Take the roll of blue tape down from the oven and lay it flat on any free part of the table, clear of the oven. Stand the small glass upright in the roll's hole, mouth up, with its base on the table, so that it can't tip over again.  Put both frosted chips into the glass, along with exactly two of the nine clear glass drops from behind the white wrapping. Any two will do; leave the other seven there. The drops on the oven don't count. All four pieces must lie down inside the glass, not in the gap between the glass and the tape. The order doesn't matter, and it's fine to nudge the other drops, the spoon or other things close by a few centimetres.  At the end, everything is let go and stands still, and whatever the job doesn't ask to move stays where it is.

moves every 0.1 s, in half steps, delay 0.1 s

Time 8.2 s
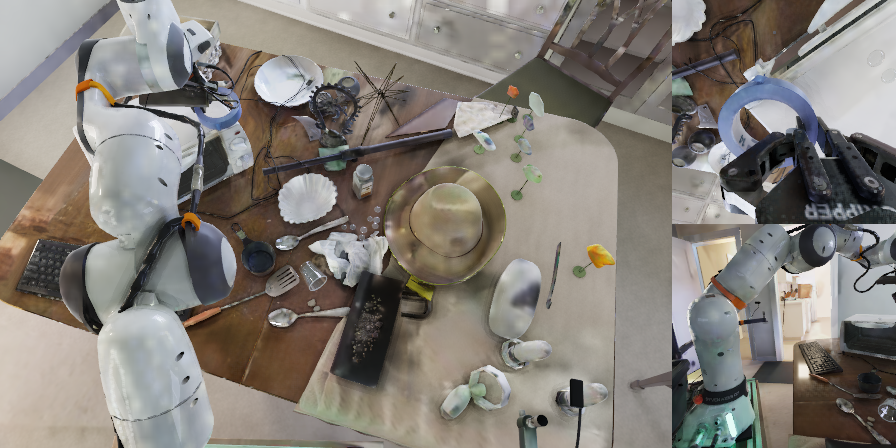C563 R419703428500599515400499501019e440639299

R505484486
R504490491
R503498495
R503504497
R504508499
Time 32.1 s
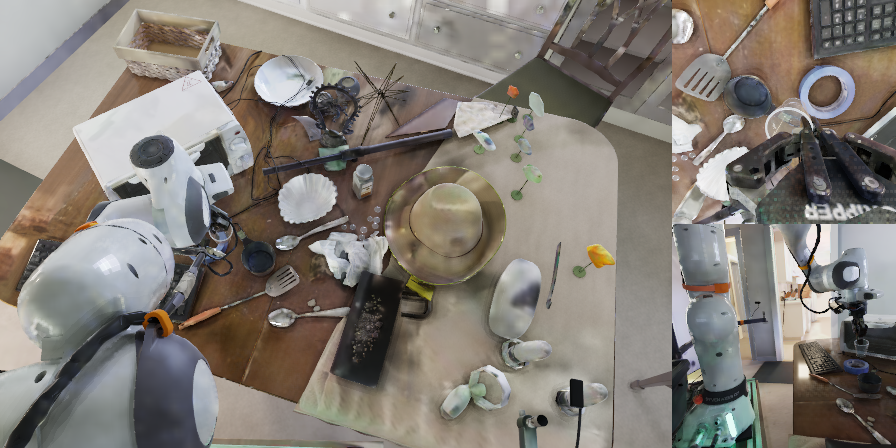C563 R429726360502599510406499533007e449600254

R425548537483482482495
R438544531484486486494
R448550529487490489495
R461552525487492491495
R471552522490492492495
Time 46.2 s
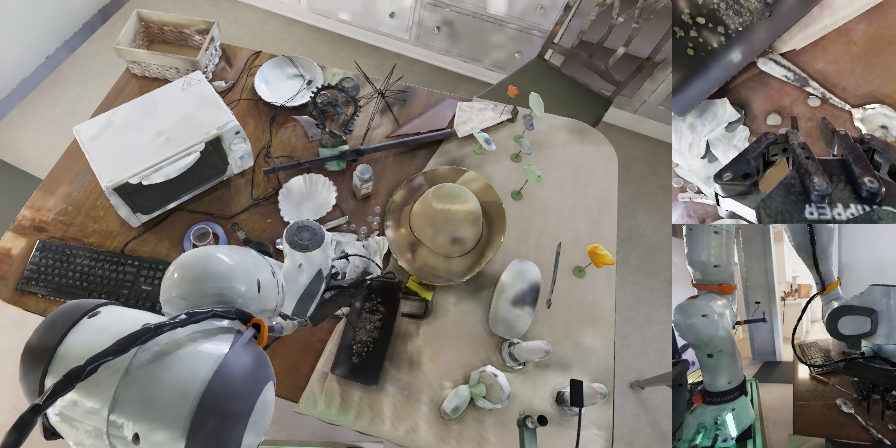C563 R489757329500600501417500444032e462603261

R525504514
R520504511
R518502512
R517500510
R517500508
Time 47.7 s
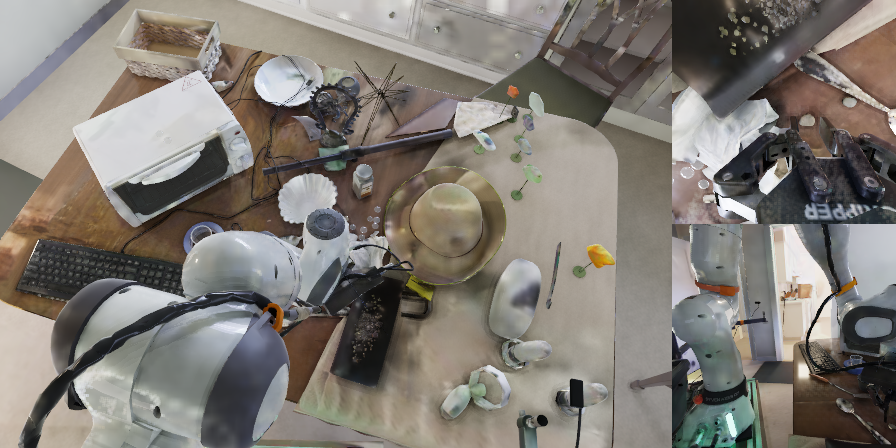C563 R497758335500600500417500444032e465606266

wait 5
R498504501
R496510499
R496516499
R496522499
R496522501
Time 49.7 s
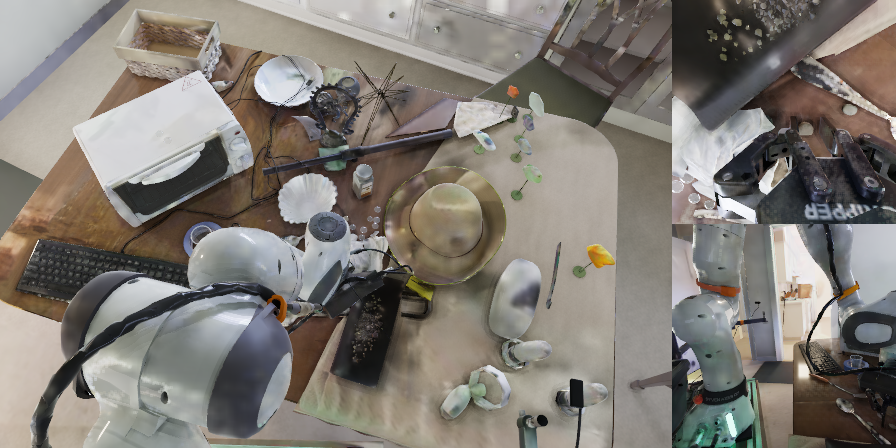C563 R497761333499600498417498444032e465607269

R500510508
R498508507
R499508502
R498508501
R498508499
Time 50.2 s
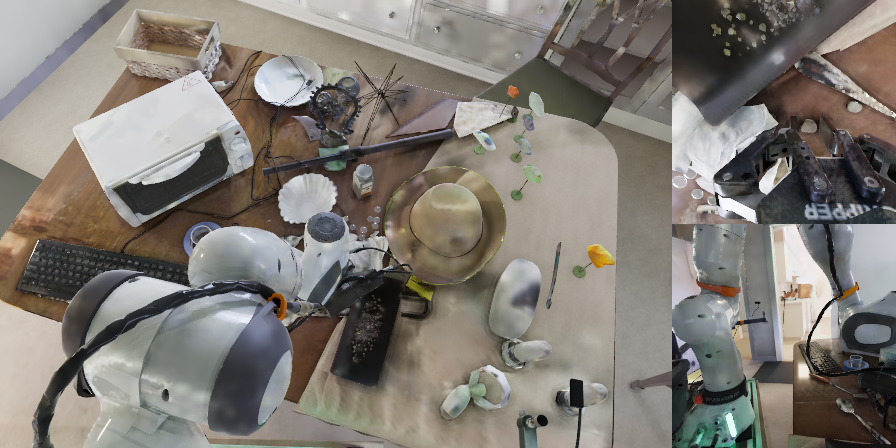C563 R497761334500600500417500444032e465608269

R498508499
R497508497
R497508497500502500469
R497508497500502500469
R499508496500502500472
R500510494499500498482
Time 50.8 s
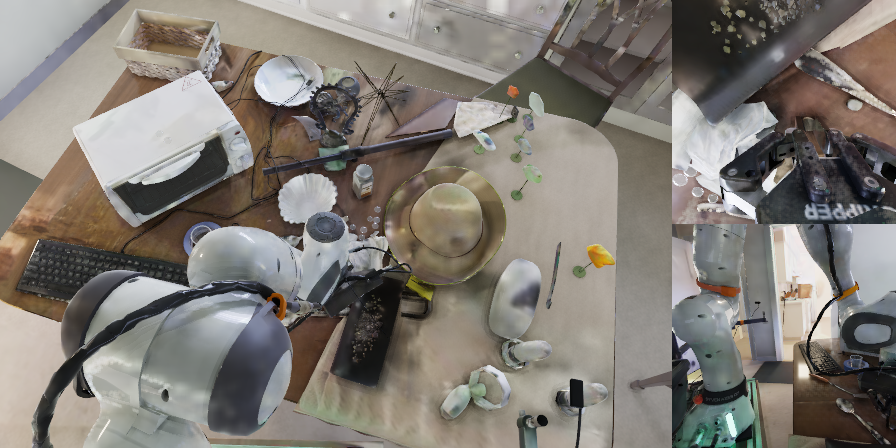C563 R497761335500600500417500444018e465608269

R500510494499500498483
R500510494499500498483
R500510494499500498483
R500510494
R500510494
R500510494
R500510494
R500510494
R500510494
R500510494
R500510494
R500510494
R500510494
R500510494
R500510494
R500478494
R498448494
R491402498
R484358500
R458356505
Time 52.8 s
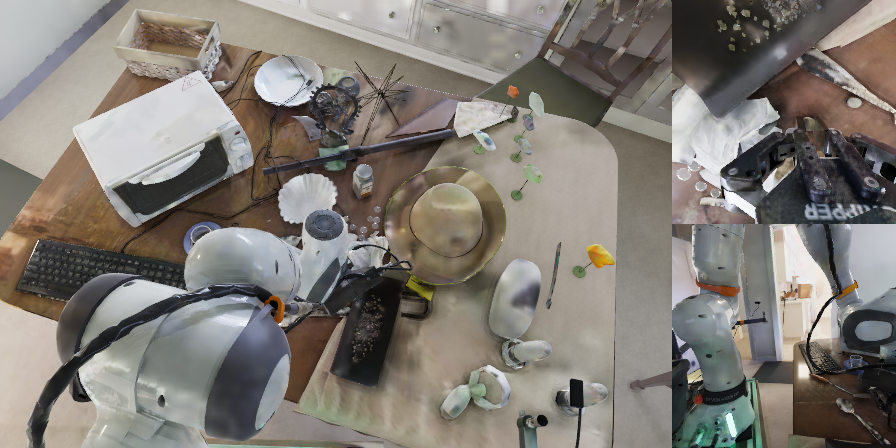C563 R497758336500600501418501443018e464606266

R438368509
R424396510
R415430509
R409456510
R410470512494504500490
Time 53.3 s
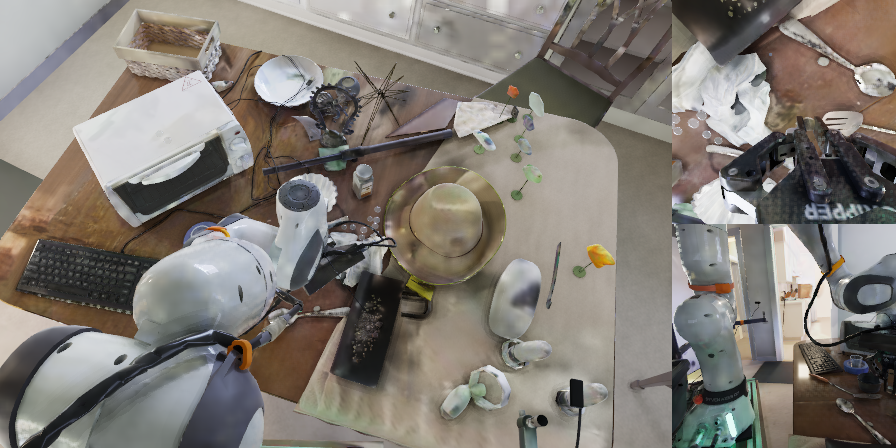C563 R483741342499600502418501443018e460600254

R438476507494504500490
R441474510496504499490
R440474516
R428474524
R443476518495502497490
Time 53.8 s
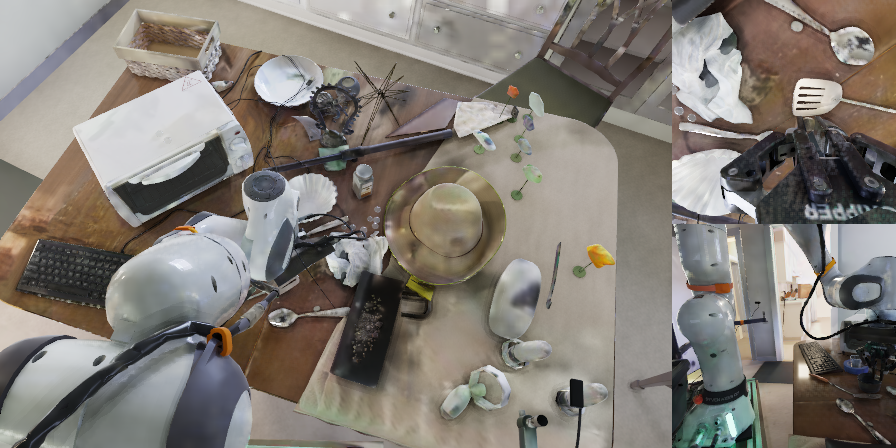C563 R470740345499600502418500443018e457600254

R439478521495502497490
R438480523495502497490
R429480528495504497490
R446482523493504496490
R442482524493504496490
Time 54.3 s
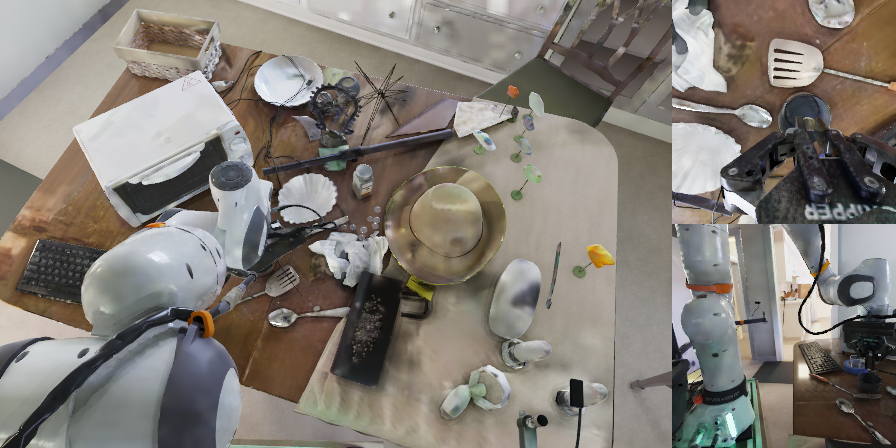C563 R456739350498600503418500443018e454601256

R439482527495502495490
R430482532495502495490
R449482524495502495490
R445482525495502495490
R443482528495504495490
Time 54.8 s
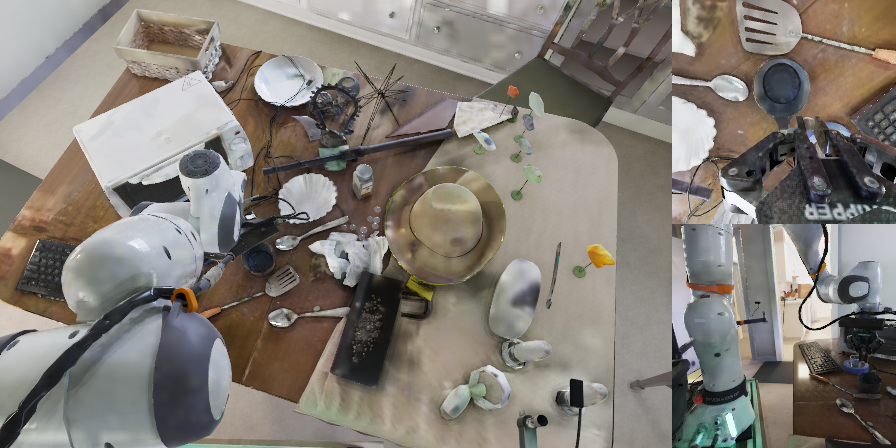C563 R442739355497600502418499443018e451602260

R432482533496504493490
R449482526496502493490
R447488527496502493490
R449492526494502493490
R450494528494504493490
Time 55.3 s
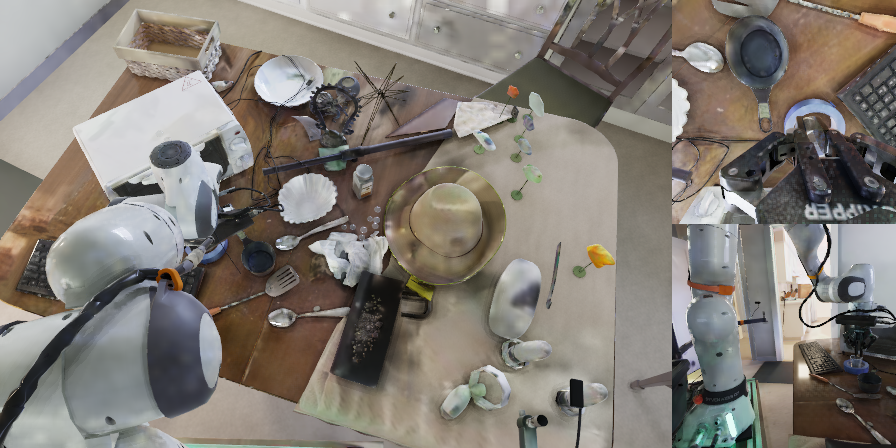C563 R429739359497600502418499443018e448604264

R454494527496504493490
R467502524496502493490
R482506517496502493490
R494506514496502493490
R499504513498504492490
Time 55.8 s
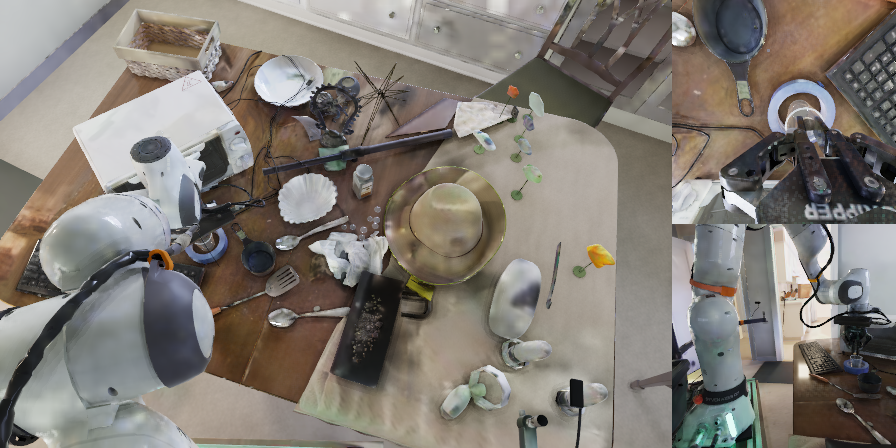C563 R419742363497600501418498443018e445608269

R501500512498502492490
R499498511498502494490
R499498513500502494490
R497498513500502494490
R499496513500502494490
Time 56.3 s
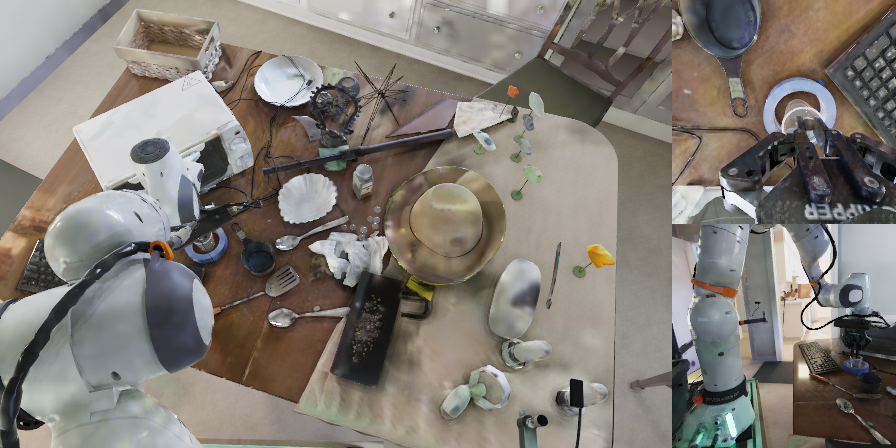C563 R417746363497600499418497443018e444610272

R501490512502502493490
R507488511502502493490
R509488510502502493490
R509488510500504494490
R509488510501504496490
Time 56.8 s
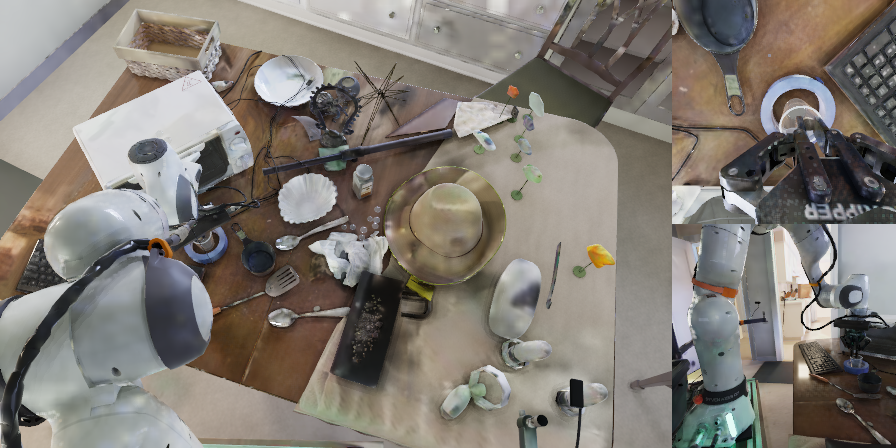C563 R416746364498600499418498443018e443610273

R508488508
R507490504
R508492500
R505494496
R504496493
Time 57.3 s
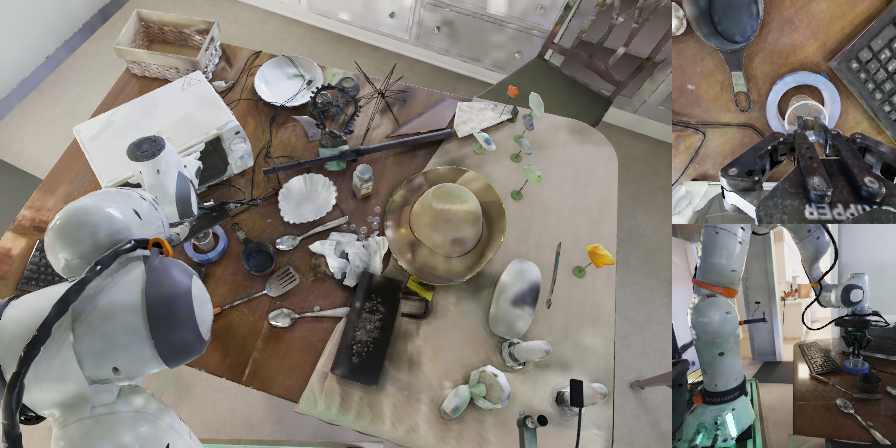C563 R417745366499600501417500445018e443610273

R500496494
R501496496
R501496496
R501496498
R501496498
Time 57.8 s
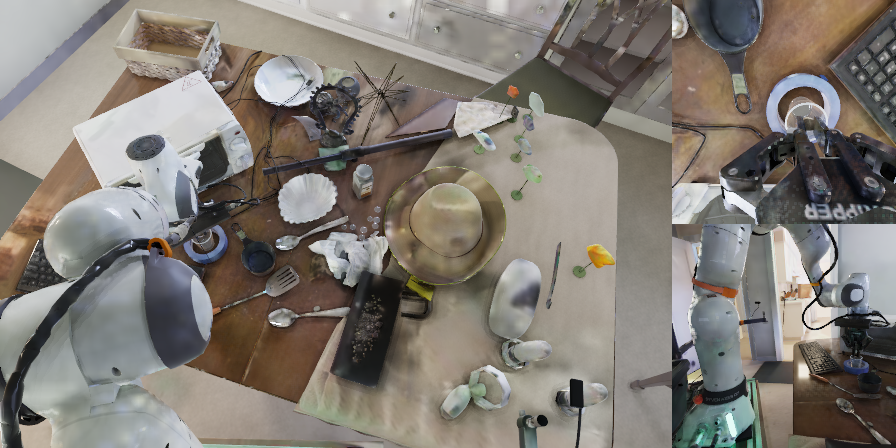C563 R417745365500600500417500445018e443610273

R499496498
R499496498
R499496498
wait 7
R499508498
R499514498
R499516498
R500516500
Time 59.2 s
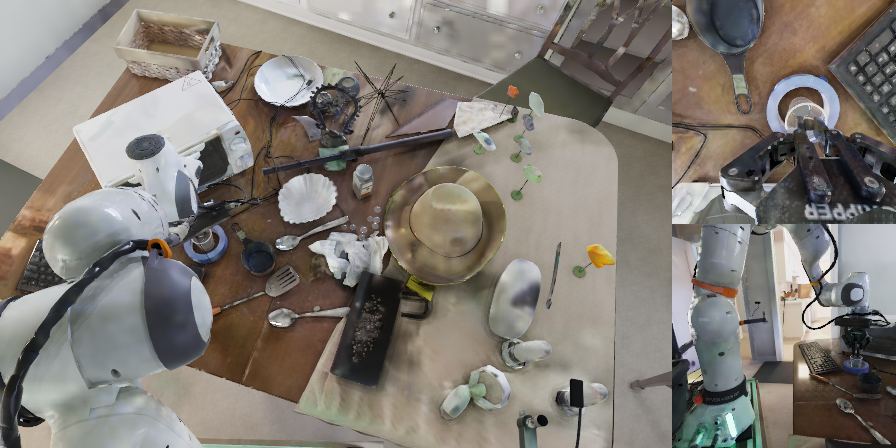C563 R417745365500600499417499445018e443610273

R499518502
R497518505
R498518507
R498516507502500499514
R498516509
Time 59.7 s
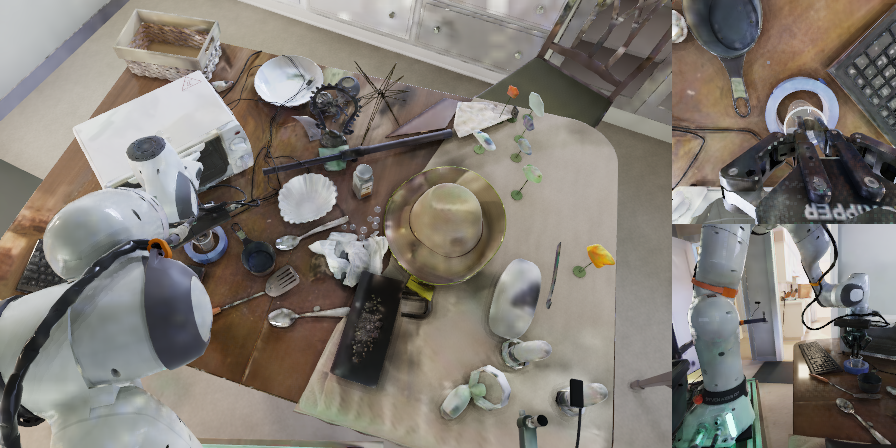C563 R417745364500600499417499445018e443610273

R498514509
R498514509502500499495
R499512511502500499488
R499510511504500501491
R501510510
